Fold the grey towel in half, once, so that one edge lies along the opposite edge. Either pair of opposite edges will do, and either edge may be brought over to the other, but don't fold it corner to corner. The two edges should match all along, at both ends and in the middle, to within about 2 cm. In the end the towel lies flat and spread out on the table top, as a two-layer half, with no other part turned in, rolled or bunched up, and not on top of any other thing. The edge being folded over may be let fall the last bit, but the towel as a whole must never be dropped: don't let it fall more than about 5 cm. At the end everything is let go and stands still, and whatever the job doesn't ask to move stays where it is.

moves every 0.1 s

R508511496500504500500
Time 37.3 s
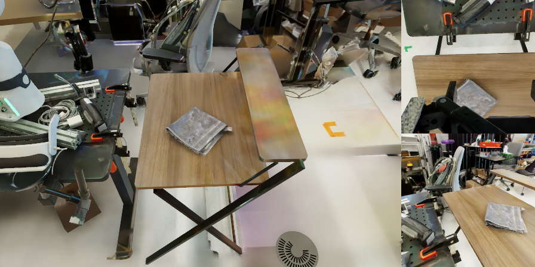C547 R427589440497600497500503600087e311501444

R515521493500508500500
R523532489500510499500
R529539486500511499500
R531542485500511499500
R532543484501511499500
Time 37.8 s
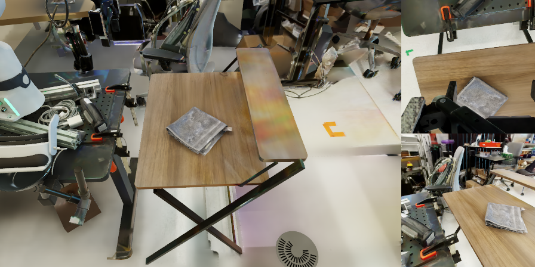C547 R434600436497600497511503599087e321499444

R532542485501511499500
R532541485501510499500
R532540485500510499500
R534539485500510499500
R534539485500511499500
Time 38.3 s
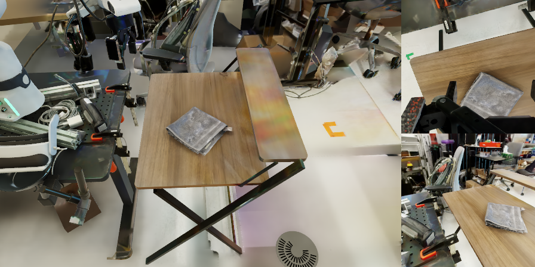C547 R443616432497600498522503598087e337498443

R534540485500511499500
R534541485500511499500
R534542485500510499500
R533543485500510499500
R533544485501510499500
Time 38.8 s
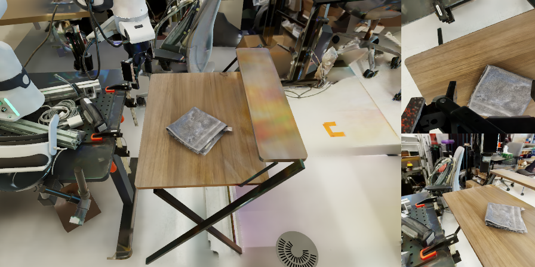C547 R452631427498600498533502594087e355500440

R532544485501511499500
R531545486501511499500
R530545487501511499500
R530546488501511499500
R529546488501511499500
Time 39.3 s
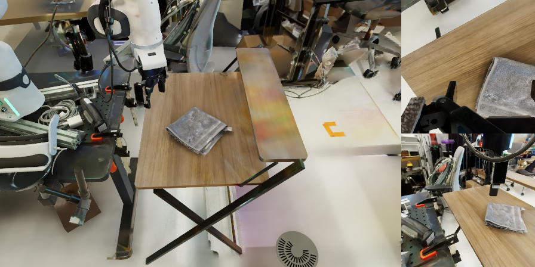C547 R460647423498600499544502590087e372507438

R528547489500511499500
R528547489500511498500
R527548489500511498500
R526549489501511498500
R525546490501510498500
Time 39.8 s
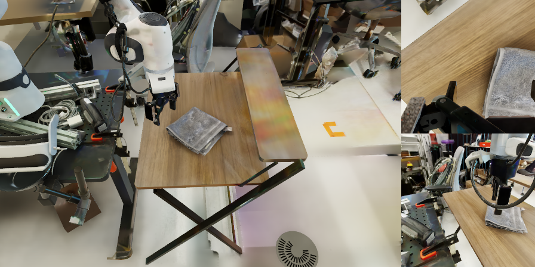C547 R467664420498600500554501584087e386516435

R521535491500508499500
R519530492500507499500
R517524493500507498500
R516521494500506498500
R514519494500506498500
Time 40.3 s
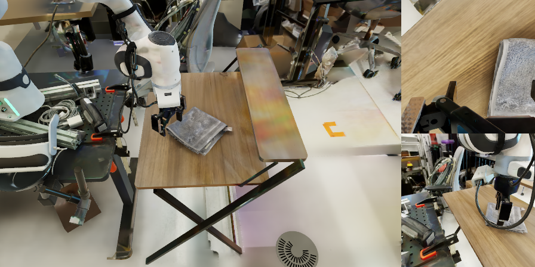C547 R471675419498600500560501580087e395524434

R512517494500505498500
R511514494500505498500
R510512495500504499500
R510511495500504499500
R510510495500504498500
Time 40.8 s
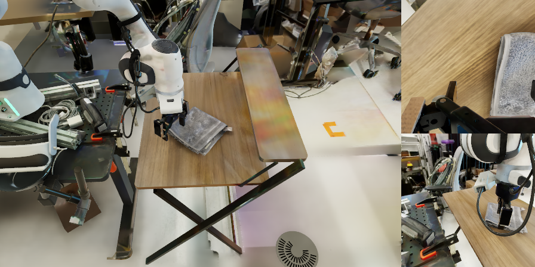C547 R473680418498600500562501578087e398528433

R509510495500504498500
R508507495500503498500
R506505496
R506502496
R505501497
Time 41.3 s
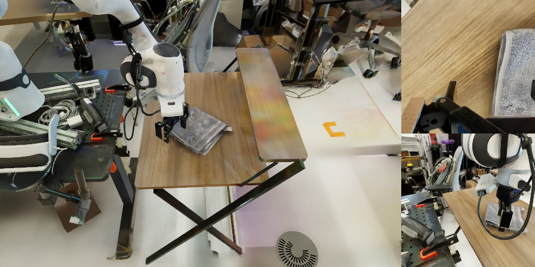C547 R474682418499600500563501577087e399530433

R505500497
R505500497
R504500497
R503501498
hold
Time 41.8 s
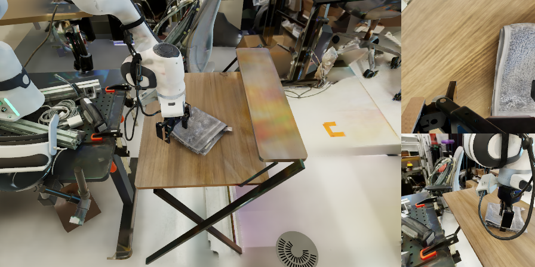C547 R475682417500600500565500576087e399530433

hold
hold
hold
hold
hold
R501505501500500501460
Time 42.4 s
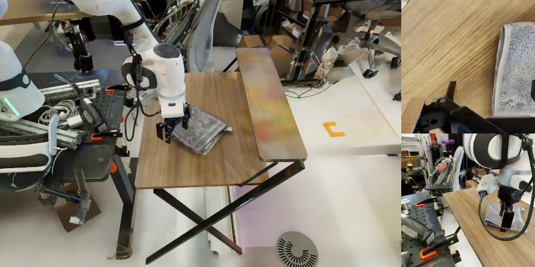C547 R475682417500600500565500576086e400530433

R502512501500500501460
R504515503500500501460
R506516506500500500460
R508512509500500500460
R510507511500500500460
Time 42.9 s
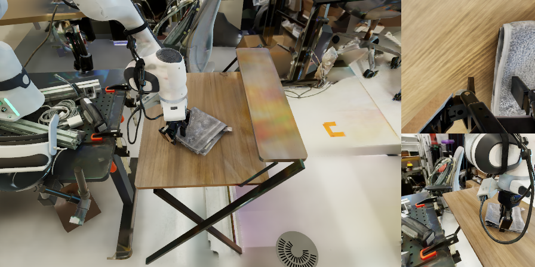C547 R476686417500600500565500576043e402533433

R508504510500500500460
R505503508500500500461
R501504505500500501470
R499505502500500501479
R499493503499501502488
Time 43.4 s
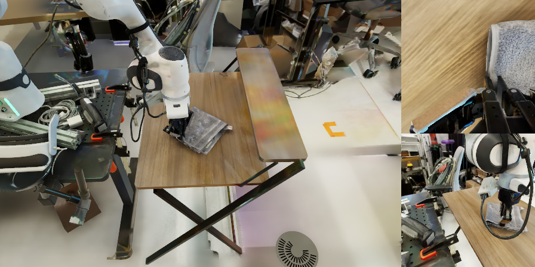C547 R479686419501600500564499576009e402533435

R500480504498501503490
R506460511496501505491
R510442518495500506490
R518432528495500506490
R522431535495499506491
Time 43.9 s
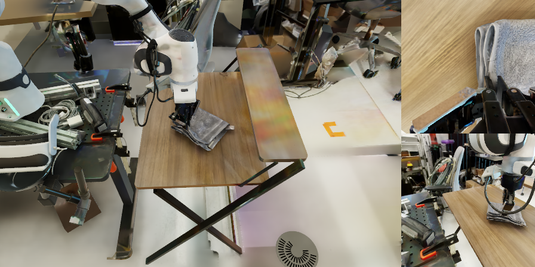C547 R485673425498600497566503575009e400530440

R514450525495499505490
R504470511496499504490
R495487498496500504491
R491495491497500504491
R491496490497500503491
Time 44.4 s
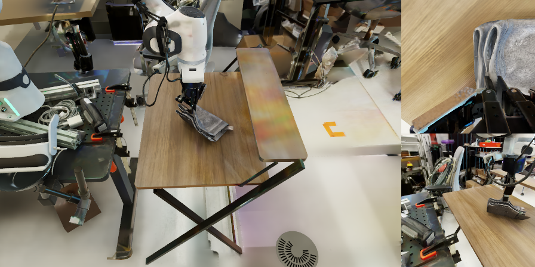C547 R489665431496600496566506575009e398527444

R492496493497499503491
R494495496498499502491
R496495499
R498495500
R499495501
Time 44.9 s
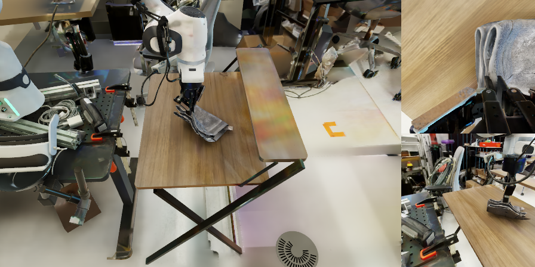C547 R487664430494600493565509575009e397526444

R499496501
R499498501
hold
R498501501
R498501501
R498501501
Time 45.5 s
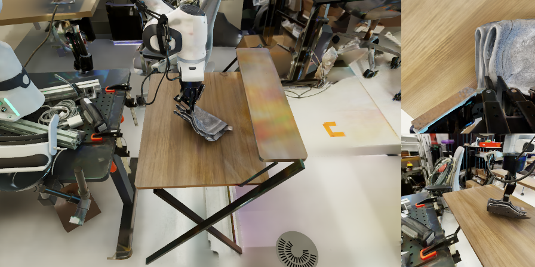C547 R487663430494600493565509576009e397526444

hold
hold
hold
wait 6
R509498510497500502491
R518496519494500505491
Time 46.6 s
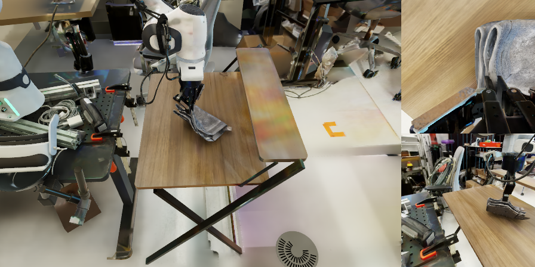C547 R487663431493599493565510575009e397526445

R527498529491500507491
R535503534490500509491
R535510528491500508491
R536523524491500508491
R534531518491500507491
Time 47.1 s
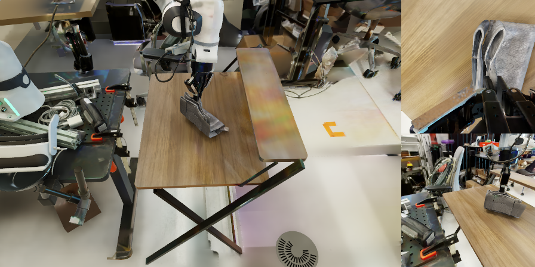C547 R494661444485598484563522574009e402533453

R533534515491500507491
R527529509493500505491
R524527507494500505491
R520523505494500504491
R518521504495500504491
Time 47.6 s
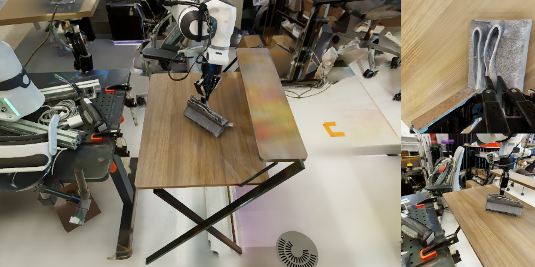C547 R501669449480595477562530572009e409546457

R516520505495500504491
R514519504496500504491
R512518503496500503491
R511517502496500503491
R510516502496500503491
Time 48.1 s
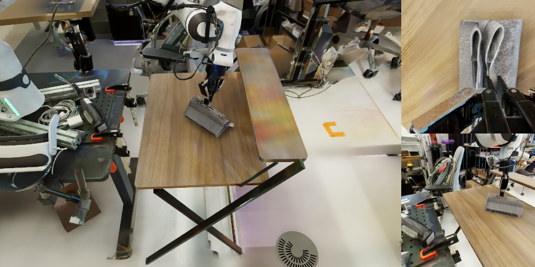C547 R503672451477594474561534571009e411554459

R510516502496500503491
R508515501497500502491
R507513500498499502491
R505511498
R503509497
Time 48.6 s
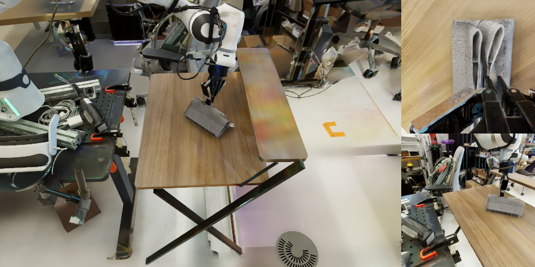C547 R505674453477593473561536571009e413559459

R502509497
R502508497
R502508498
R503506499
R502503500
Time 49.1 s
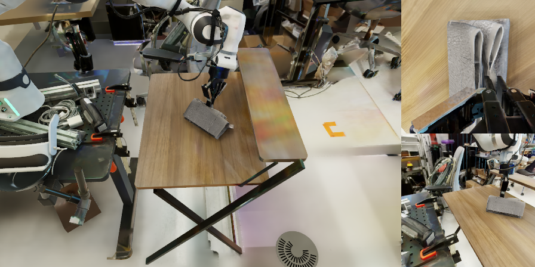C547 R505676452475593472561538570009e413562460

R502501499
hold
R502500501500500500519
R503500503500500500519
R505498506500500500518
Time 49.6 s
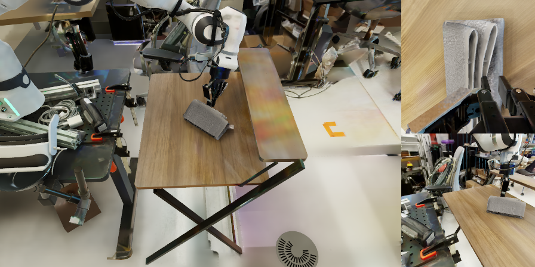C547 R506676452475592471560538570022e414563460

R506495509500500500510
R506482510504500496500
R505470510509500493500
R500451505513501490500
R491435501516501489500
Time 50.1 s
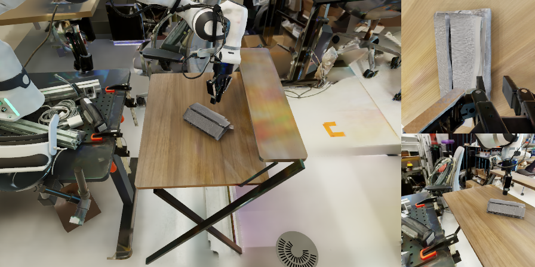C547 R512670453482595474561532572028e412559459

R480423496518502489500
R470418495520502489500
R467439501516501492500
R468462507512501495500
R472484513508501498500
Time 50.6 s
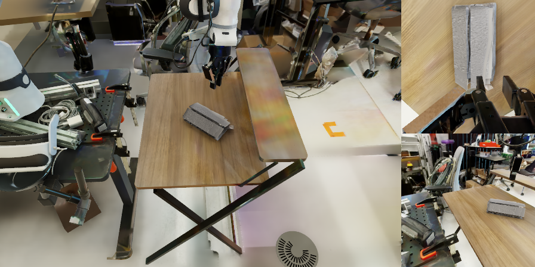C547 R509648447492599487564515575028e404536452

R479498516506501498500
R485502515506501498500
R489500512505501498500
R488497509504501499500
R488498504
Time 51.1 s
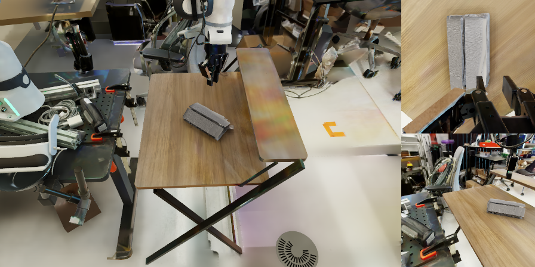C547 R507647451494599491565511575028e401532452

R489501501
R492504499
R496506498
R500505499
R502503500
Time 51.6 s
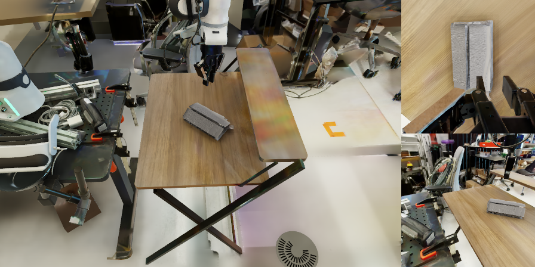C547 R504647451493599492565510575028e400530451

R504501500
R504501500
R504501500
R504501500
R504501500
R504501500
R503502500
R502502500
R501502500
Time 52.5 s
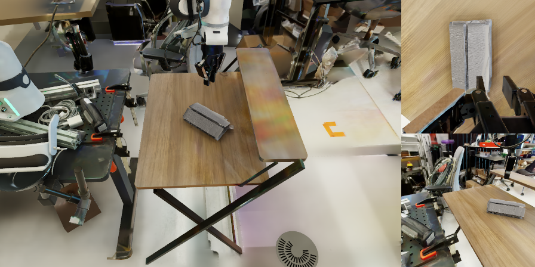C547 R505648451494599492565510575028e400530451

hold
hold
hold
hold
hold
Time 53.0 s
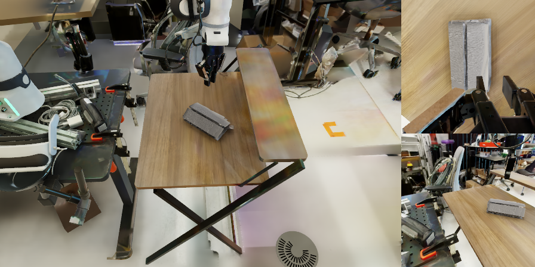C547 R505648451494599492565510575028e400531452

hold
hold
hold
hold
hold
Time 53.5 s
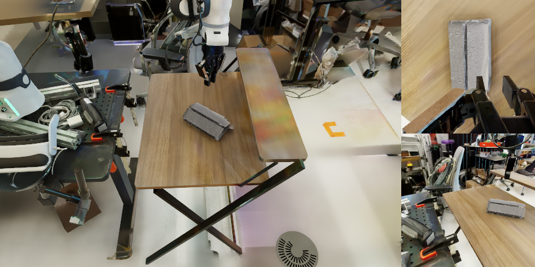C547 R505648451494599492565510575028e400531452

hold
hold
hold
hold
hold
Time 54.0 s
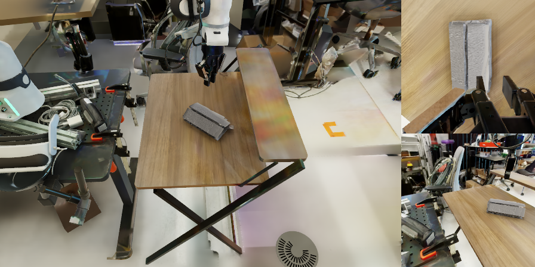C547 R505648451493599492565510575028e400531452

done
